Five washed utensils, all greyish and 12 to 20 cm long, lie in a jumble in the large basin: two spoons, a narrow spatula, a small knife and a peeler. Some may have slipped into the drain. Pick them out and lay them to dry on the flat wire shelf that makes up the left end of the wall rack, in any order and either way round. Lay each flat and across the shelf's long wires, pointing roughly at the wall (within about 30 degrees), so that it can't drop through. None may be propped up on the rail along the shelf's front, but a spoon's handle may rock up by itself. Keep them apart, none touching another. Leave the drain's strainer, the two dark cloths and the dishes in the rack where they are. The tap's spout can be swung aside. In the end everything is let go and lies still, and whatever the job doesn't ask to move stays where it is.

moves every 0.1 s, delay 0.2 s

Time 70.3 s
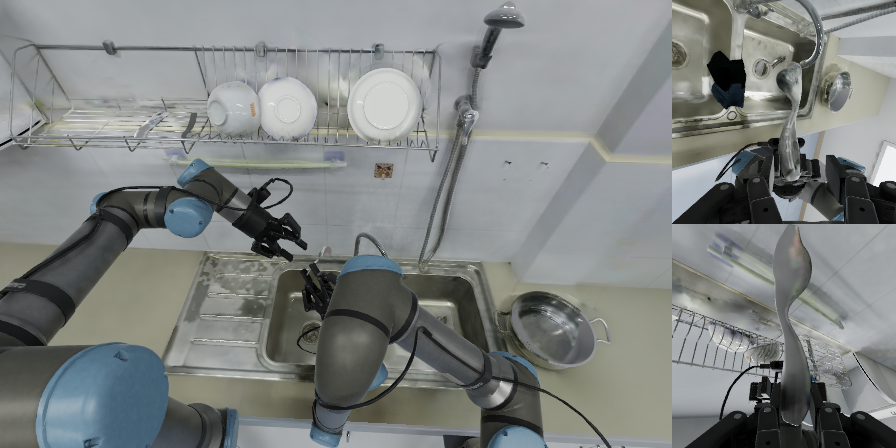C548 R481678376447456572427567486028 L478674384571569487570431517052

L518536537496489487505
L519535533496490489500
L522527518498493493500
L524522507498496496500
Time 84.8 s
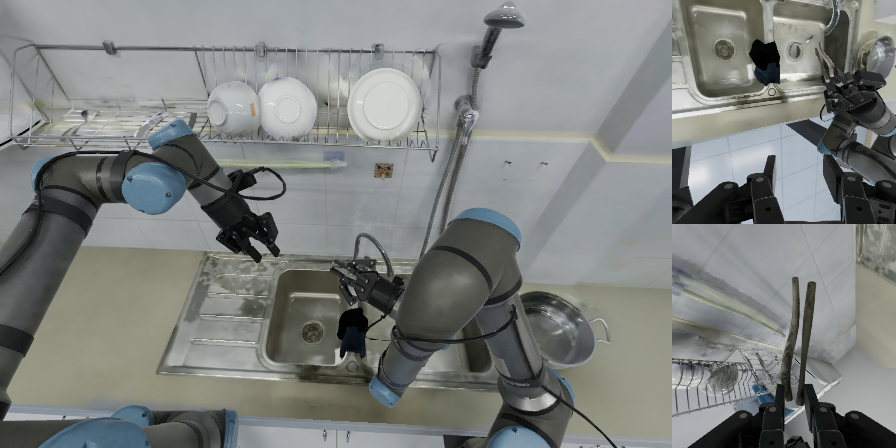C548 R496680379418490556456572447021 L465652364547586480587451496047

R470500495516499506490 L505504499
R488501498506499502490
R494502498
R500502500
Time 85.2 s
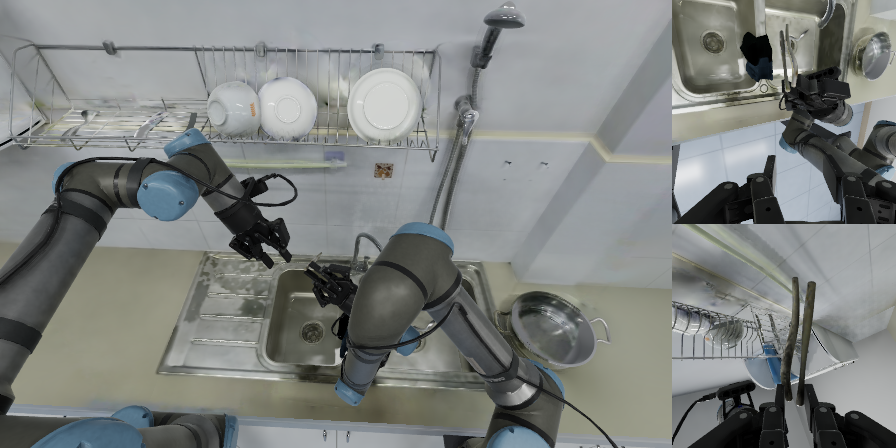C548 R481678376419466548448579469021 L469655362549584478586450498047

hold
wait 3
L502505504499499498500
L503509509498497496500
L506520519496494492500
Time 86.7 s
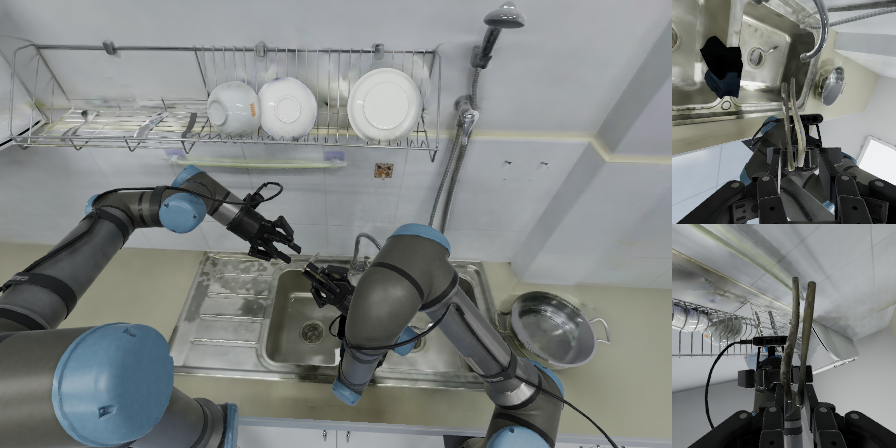C548 R480679376419465547448579469021 L475675383576562482565428524039

L516527517495493491500
L519519504497497496500
L521515497
L519509493
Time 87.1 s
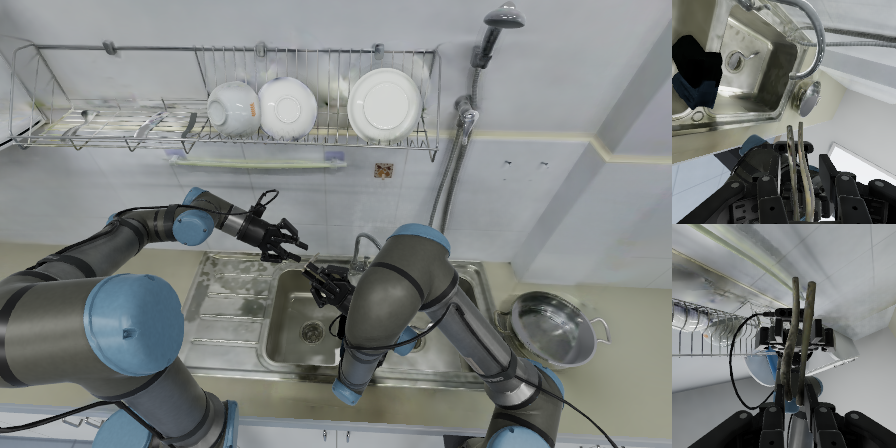C548 R480679376419465547448579469021 L479686392586549487550421536039

L516508493
L510505496
L507504497
L503501499500500500461
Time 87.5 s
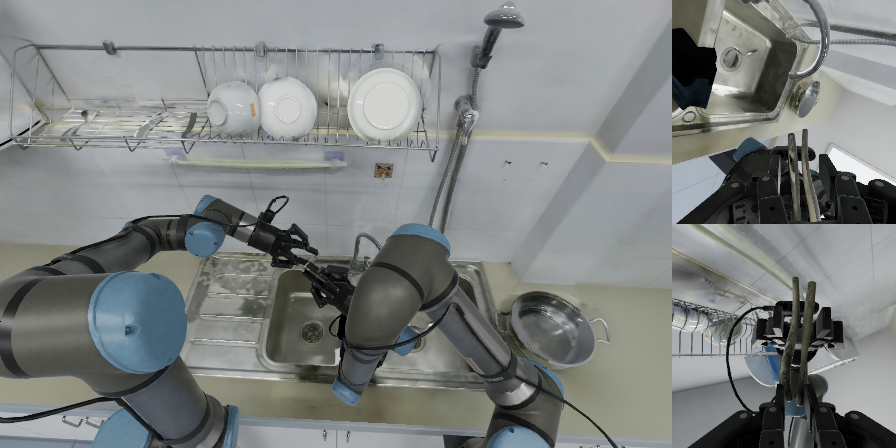C548 R480679376419465547448579469021 L486690391586549487550421536039

L502500499500500500461
L500500500500500500464
L500500499500500500477
L500500499500500500477
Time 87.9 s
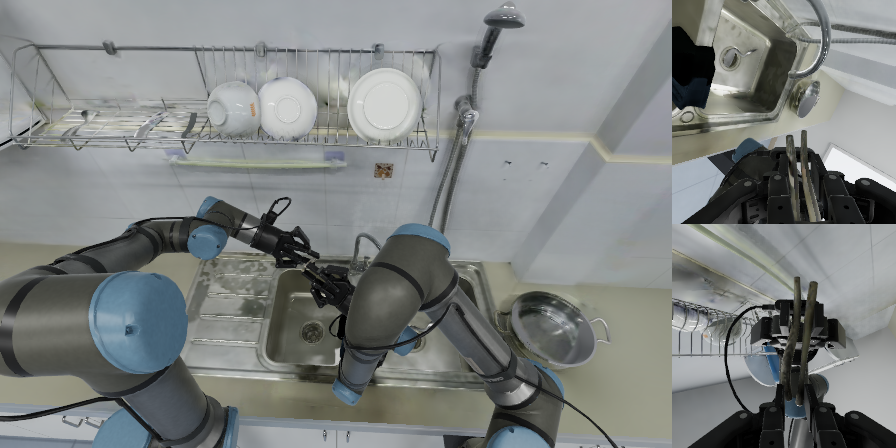C548 R480679376419465547448579469021 L487690390586549487550421536024

L499500499500500500477
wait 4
R500500500500500500516
R500500500500500500516
R500500500500500500516
R500500500500500500509
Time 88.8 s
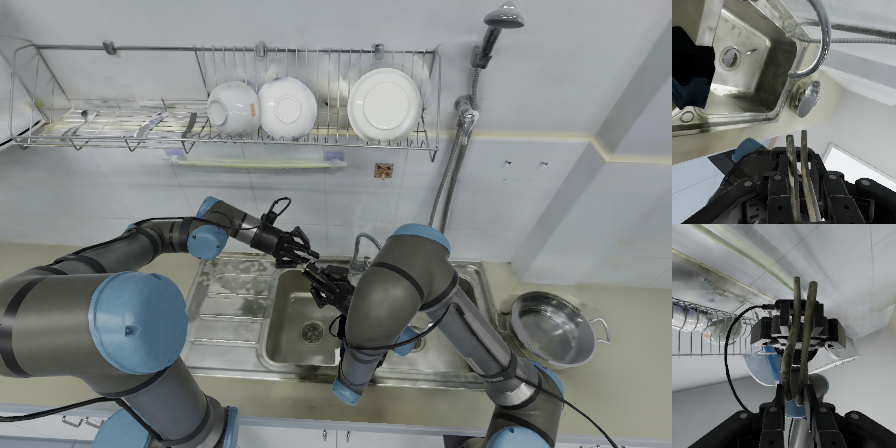C548 R480679376419465547448579469021 L487690390586549487550421536024

R504502498 L496498503
R508504495 L492496505
R520506493501500495500 L481485507503500502490
R528508492502500491500 L472476506504500505490
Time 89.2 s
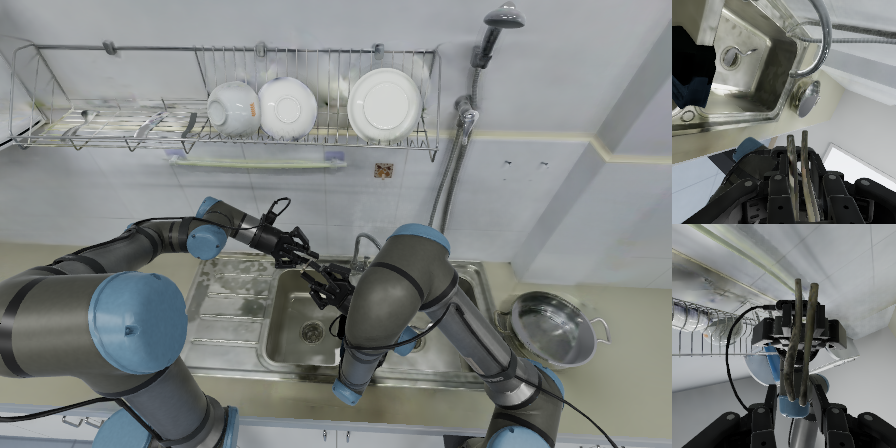C548 R481679376419465547448579469037 L487691390586549487550421537023

R540507496504500481500 L463458502508500510490
R545505500505499474500 L459448497510501513490
R552501506507499466505 L457438491514501516490
R553501509508499463505 L456436489514501517490
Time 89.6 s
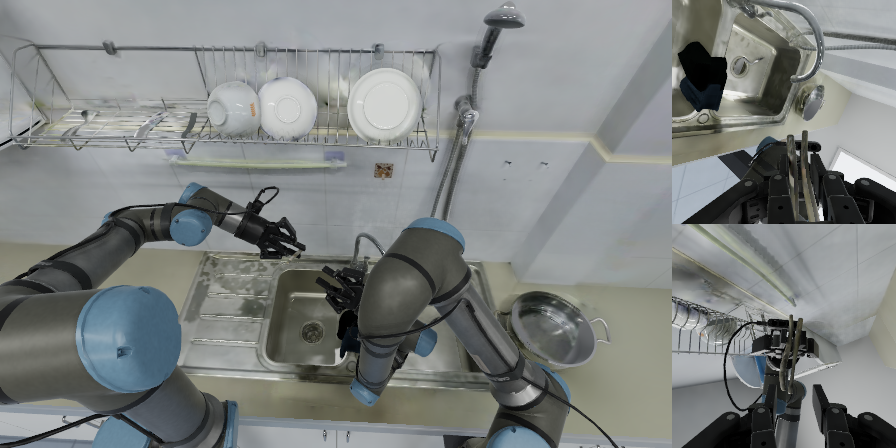C548 R492682374414477546461587471037 L476680391582556490556424532023

R555500511508499461507 L456434488515501518490
R555501512508499460500 L455434489514501518490
R557506509509496461500 L455434489515502518490
R557512507509492463500 L455434489514501518490
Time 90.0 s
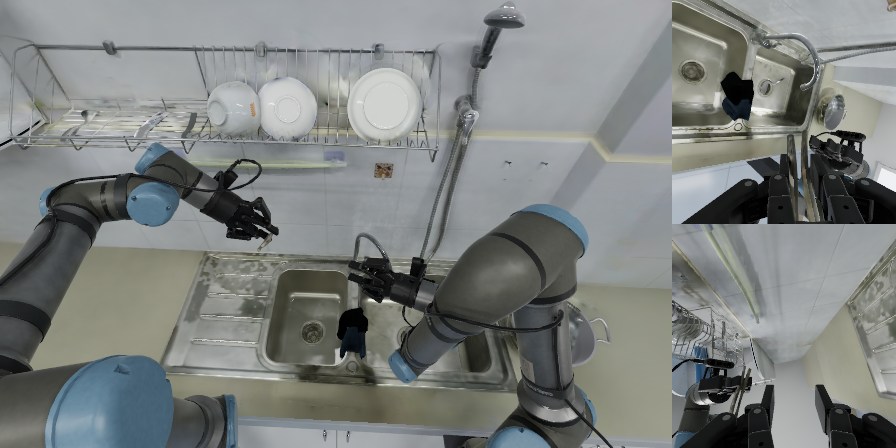C548 R511684378412514545506598481043 L460657387567574500573434519023

R560524503509486465500 L453436494513502518490
R561531500509482466500 L450437498512502518490
R563540497509478467500 L447440506511503517490
R563542497508476468500 L445441509510503517490
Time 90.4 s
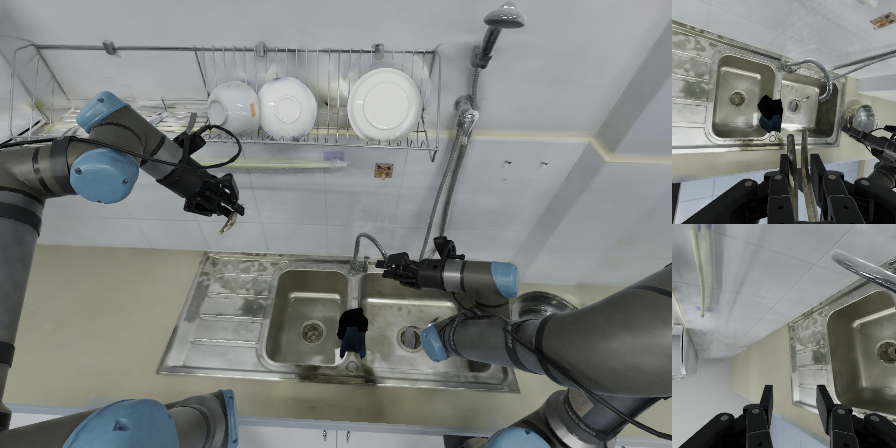C548 R533690381422549539552585496044 L443633383548587512587451507023

R564545497508475468500 L443443513509502517490
R565545497508475468500 L442444513509502517490
R564545498508475468500 L446450520508502516490
R563545499508475469500 L451456527507503515490
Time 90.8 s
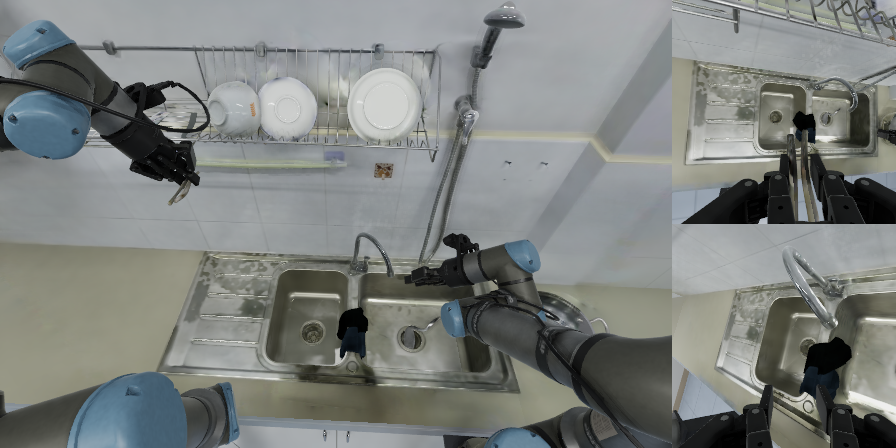C548 R556706381438575525579557524044 L423612386529593522596471499023

R555550505507472472500 L462471544505502512490
R549555510506470475500 L470482556504502509490
R539560519504466480500 L479495571503501506490
R533563523502465483500 L483499576502501505490
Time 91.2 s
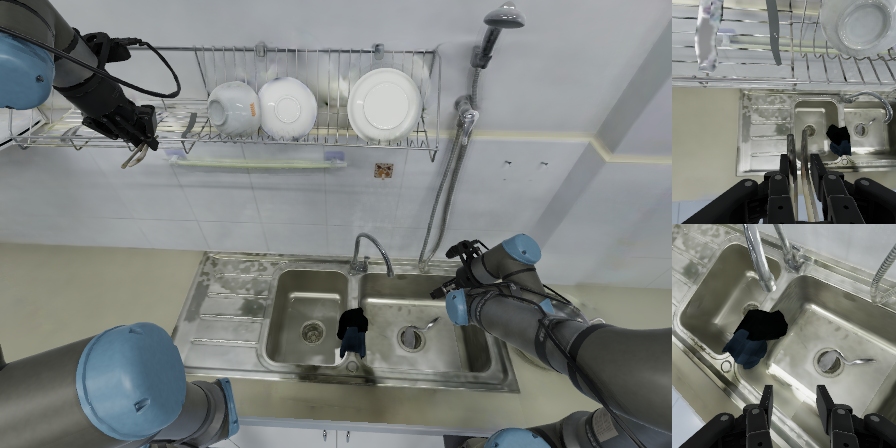C548 R576721382461590518582525552044 L407598394514595528599487495023

R528566528501463485500 L486503580502501505490
R527567529500463485500 L486503579502501505490
R527568529500462486500 L488507574501501504490
R526567529500463486500 L489510569501500503490
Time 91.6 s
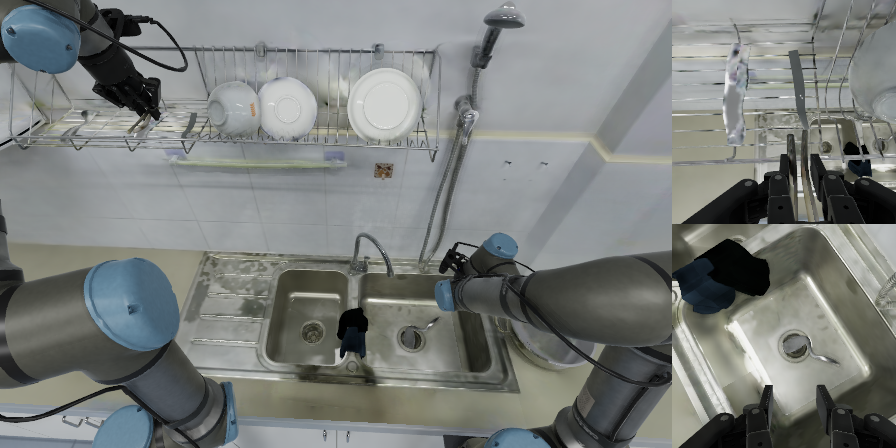C548 R590747391479598507550504587044 L398597424506595531600496493023

R522566526501465488500 L493518555
R519565524501468490500 L495522546
R512564519500471494500 L498524529
R509564516500474497500 L498522520
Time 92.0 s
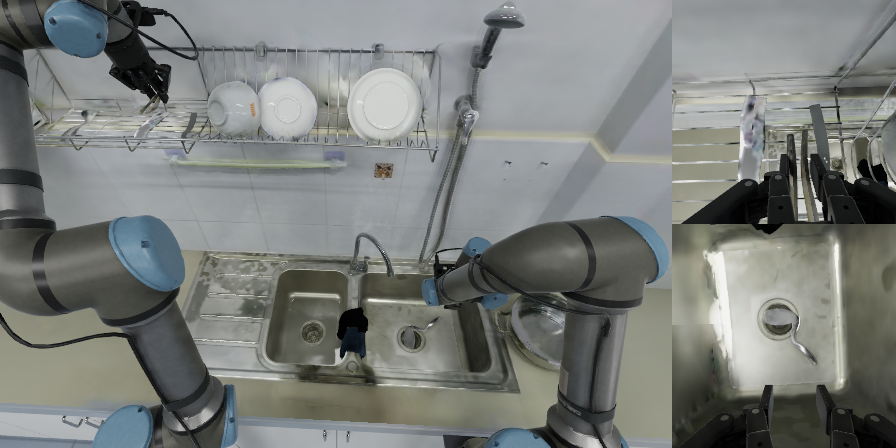C548 R599771402494600502506498600044 L394601447503595532600499493023

R506563514499476498500 L500518508
R506563514500476498500 L500511504
R506562514499477498500 L501504500
R506563513500477499500
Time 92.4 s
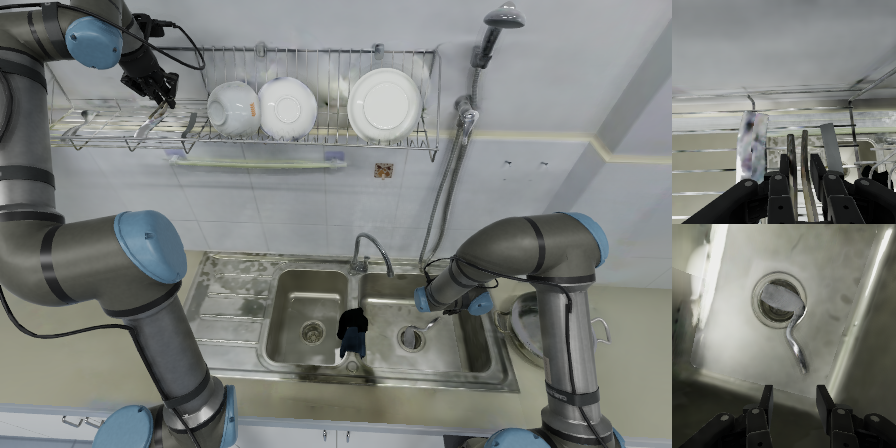C548 R602795408498600501473499596044 L393609454503595532600499493023

R505557512499479499500
R504552510500481499500
R503536508500487499500
R502525505500491500500
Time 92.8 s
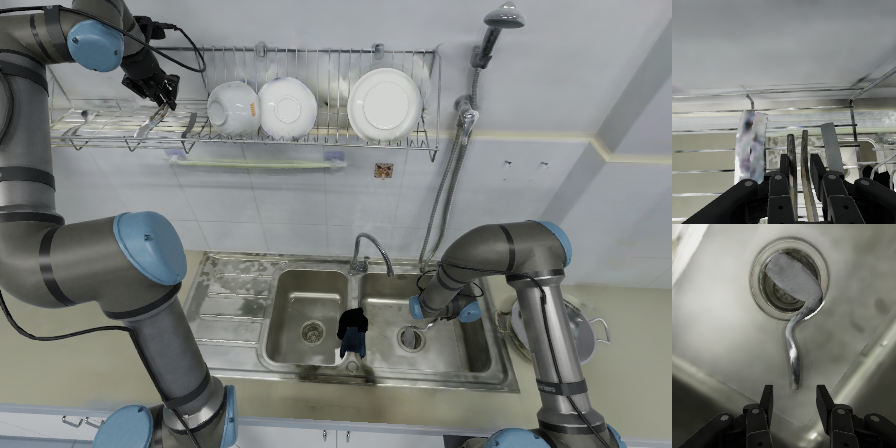C548 R604817413500600500447500585044 L393610454503595532600499493023

R501510502500496500500
R500504501
hold
hold
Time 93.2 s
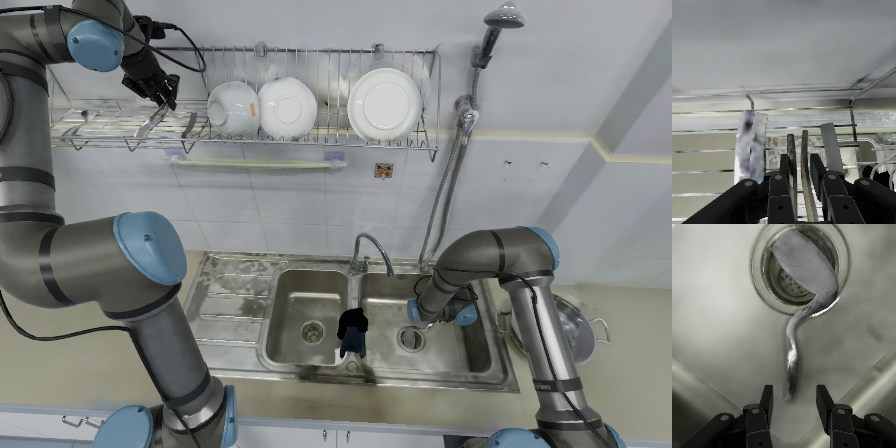C548 R605825415500600500439500579044 L393610454503595532600499493023

hold
R499507499499500500491 L500503500
R498514498499501500491 L499507500500500501490
R497520498499501500485 L499513500
R497521498500501501493 L499517500
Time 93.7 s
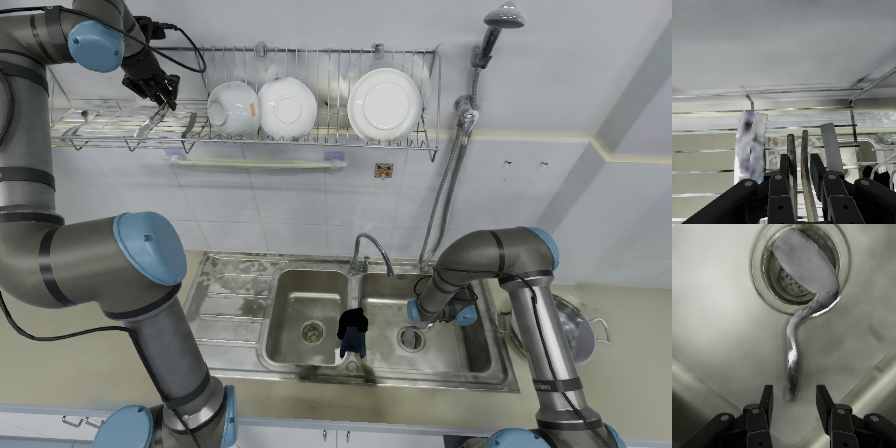C548 R605825415500600500439500579044 L393610454503595532600499493023

R498517499500501501494 L500518499
R499513500 L500517499
R500507500 L500513500
R500506500 L500510500
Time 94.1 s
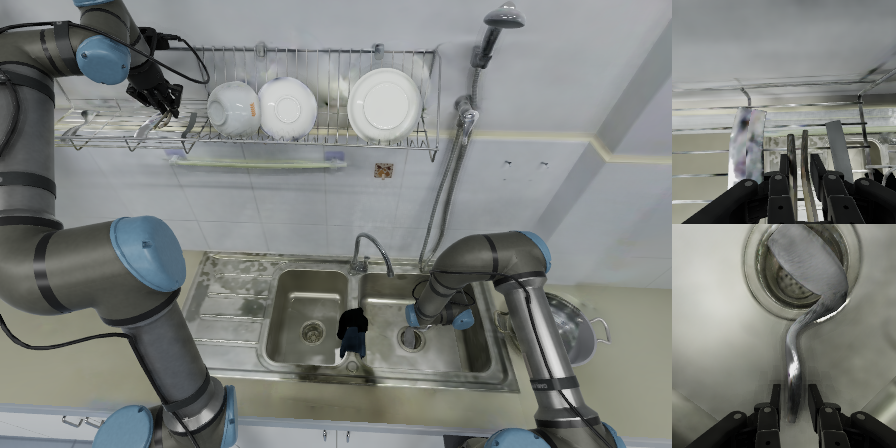C548 R604833414500600499440500580028 L393616454502595532600500493023

R500504500 L500506500
R500503500 L500504500
hold
hold
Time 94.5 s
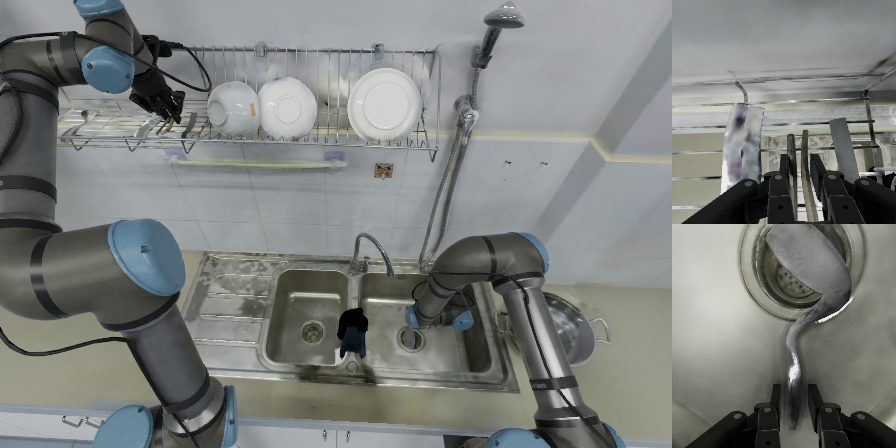C548 R604835414500600499440500580028 L393619454502595532600500493023

hold
hold
R500501500500500500472 L500501500500500500514
R500501500500500500472 L500501500500500500512
R500500500500500500473 L500500500500500500512
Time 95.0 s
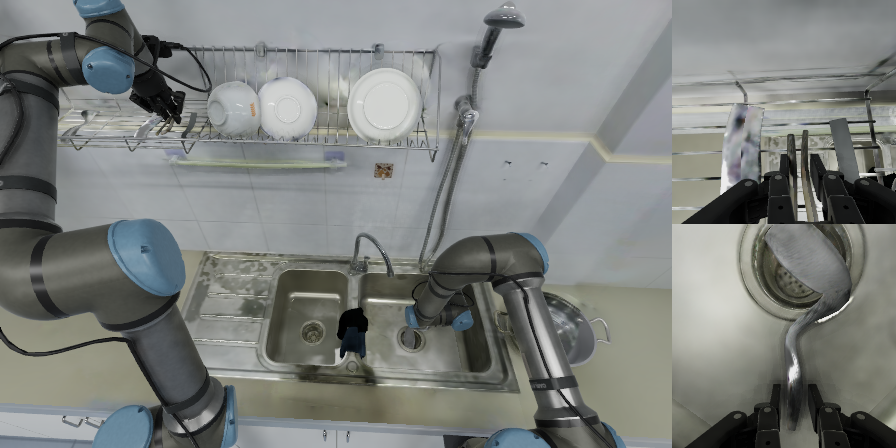C548 R604835414500600499440500580028 L393620454502595532600500493023

R500500501500500500485
R500500501500500500485
R500500501500500500485
R500497499 L500496500
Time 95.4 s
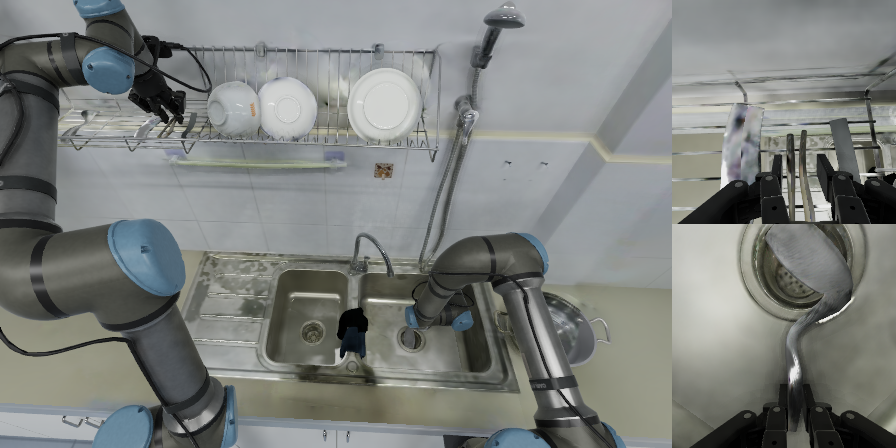C548 R604835414500600499440500580016 L393620454502595532600500493035

R500494499 L500492500
R500487500 L500483500
R500482501 L500479501
R499479502 L500473501
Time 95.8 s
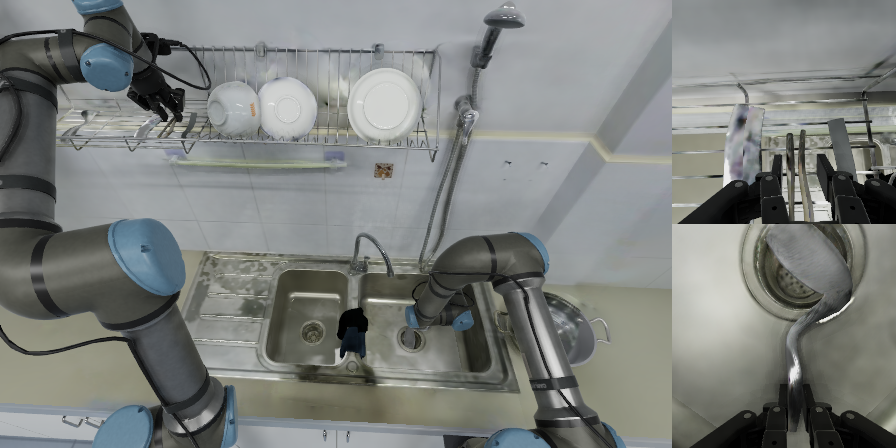C548 R604835414500600499440501580016 L393618454502595532600500493035

R500478502 L500472501
R499485502 L500482500
R499493501 L499494501
R500499501
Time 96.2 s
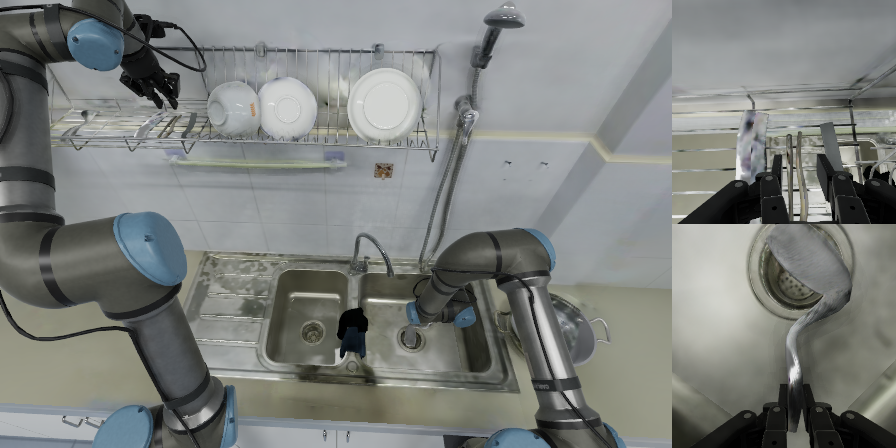C548 R604828414500600499440501580016 L393608454502595532600500493035

hold
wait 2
R499494501 L499497496
R499488501 L499493493
R499472499501502500490 L500486478
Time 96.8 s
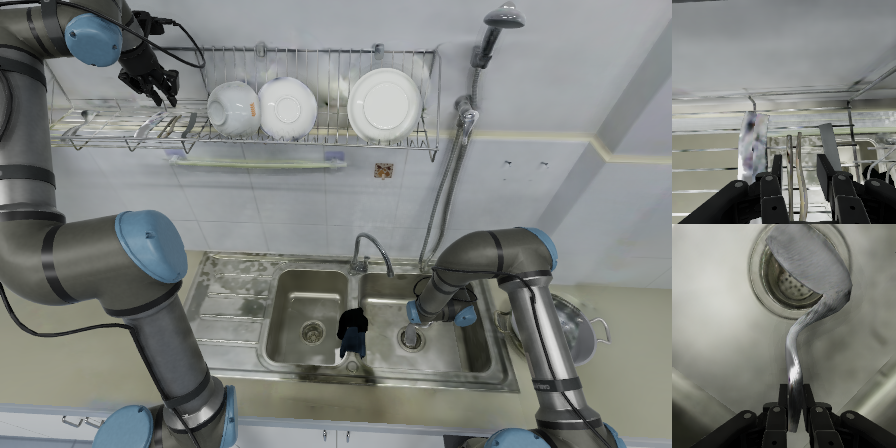C548 R604827414500600499440500580016 L393607454502595532600500493035

R498460498501504500490 L500482466499501499500
R497443493501513500490 L501482446498501498500
R495434490500520501490 L501485436497501497500
R493426485500530501490 L503489425497500497506
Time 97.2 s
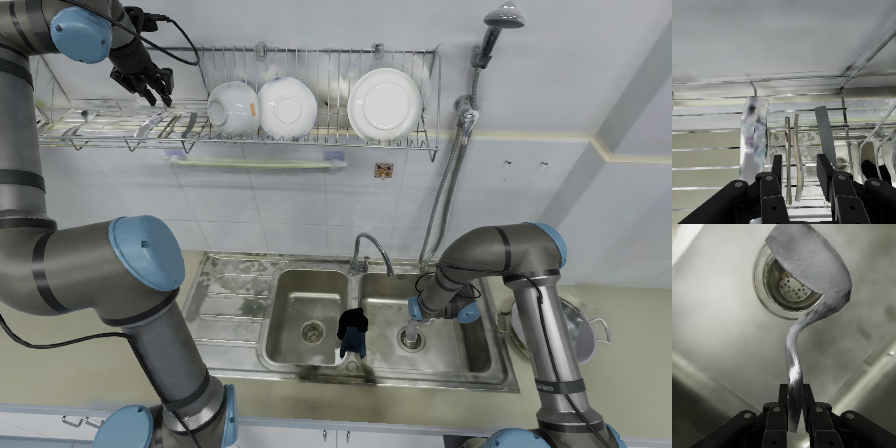C548 R604816413500600500443500582016 L393603445503595531600499492035

R491424483501534502490 L503491422497500497506
R489424480501538503490 L508497423496501496508
R488424479501538504490 L512501426495501495500
R483426476500539507490 L524513435492502493500
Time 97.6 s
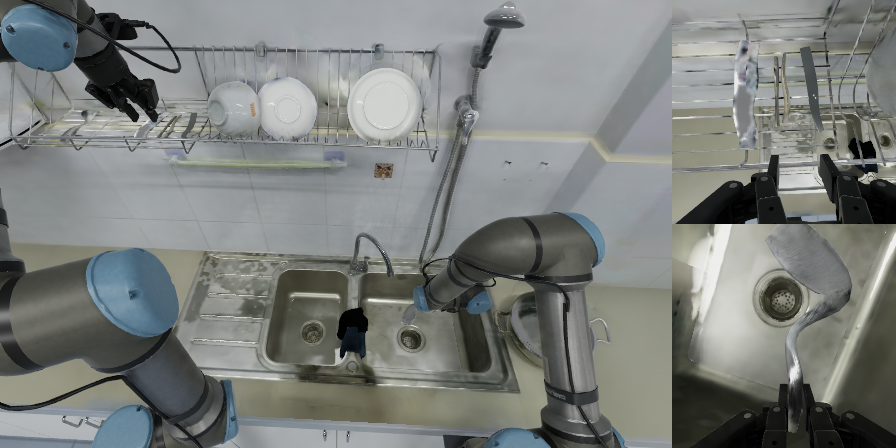C548 R602790407498600501477499597016 L394599419507596527600495492041

R480426474500540509490 L533521441491501492500
R475428471501541512490 L545531449490502491500
R473429470501541513490 L551536452490502491500
R471430469501541514490 L555540455489502491500
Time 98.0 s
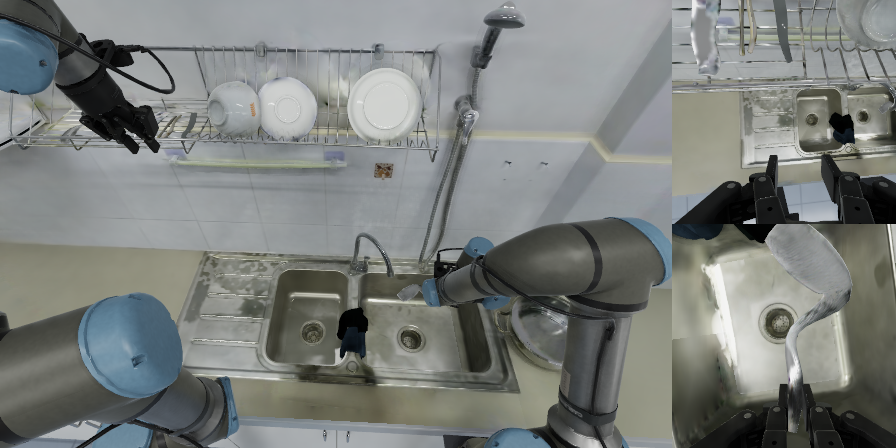C548 R597766399491600503521499598016 L402603398515597519599487491043

R472429470501541514490 L555540456488502490500
R468431473500540516490 L556542460489502490500
R464434476500538517490 L556543465489502491500
R453440484498535522490 L558546471490502492500
